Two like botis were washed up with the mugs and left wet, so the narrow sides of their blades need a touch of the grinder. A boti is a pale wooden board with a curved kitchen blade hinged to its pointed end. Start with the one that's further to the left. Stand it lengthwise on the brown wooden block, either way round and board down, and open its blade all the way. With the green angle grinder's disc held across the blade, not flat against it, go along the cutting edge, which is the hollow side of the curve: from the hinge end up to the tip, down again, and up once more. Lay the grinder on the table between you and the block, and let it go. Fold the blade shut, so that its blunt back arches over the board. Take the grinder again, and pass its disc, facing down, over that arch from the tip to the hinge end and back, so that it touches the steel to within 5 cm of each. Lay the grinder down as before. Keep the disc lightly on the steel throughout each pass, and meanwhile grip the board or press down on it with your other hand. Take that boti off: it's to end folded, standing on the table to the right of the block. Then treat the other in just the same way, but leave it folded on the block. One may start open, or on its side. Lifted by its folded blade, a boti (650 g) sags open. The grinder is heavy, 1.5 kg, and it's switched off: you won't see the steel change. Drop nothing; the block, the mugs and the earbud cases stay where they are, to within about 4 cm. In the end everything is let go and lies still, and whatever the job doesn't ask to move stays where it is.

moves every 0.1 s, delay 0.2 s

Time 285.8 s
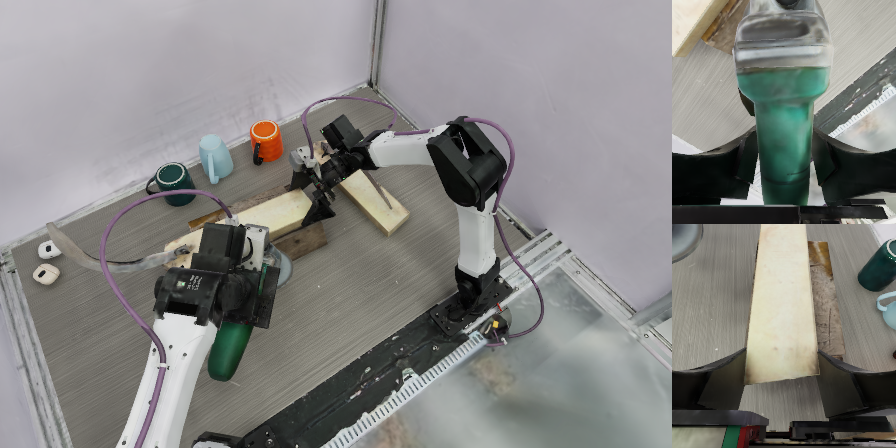C557 R478714399418538457454501589084 L462688329508590543598499483062

L501498509503500499490
L500499507
L500500506
L500500505
L501500505
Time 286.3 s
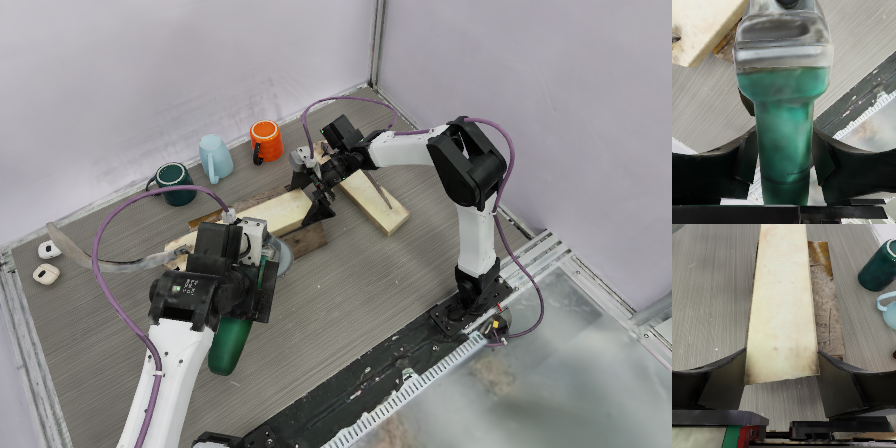C557 R478714399418538457454501589084 L462684331509586550599499483062

L501500504
L501500504
L501500504
L501500504
L502500504
L502500504
L502500504
L502500504
L492500512503493498490
L483500519504485497490
L475500526505478496490
L471499530506474496490
L470498531506473496490
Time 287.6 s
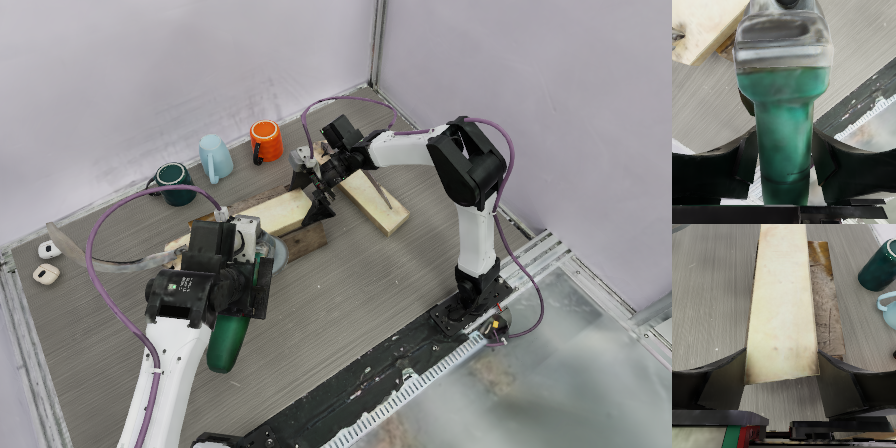C557 R478714399418538457454501589084 L460684332509586550599498487062

L470497531507473496490
L469494532508472496490
L469491532509472496490
L468490533510471497490
L467490534511471498490
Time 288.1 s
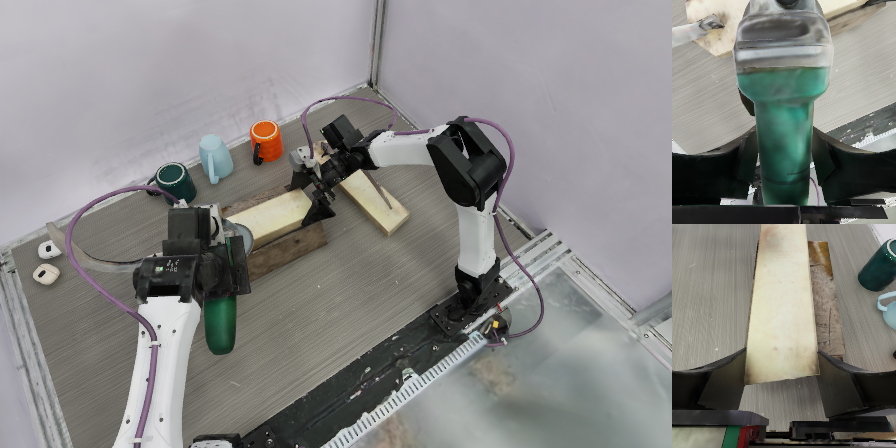C557 R478714399418538457454501589084 L450687340498586552598492517062

L474499528510477499490
L480507521509483500490
L487505514507489501490
L492505508505493502490
L494503504503495502490
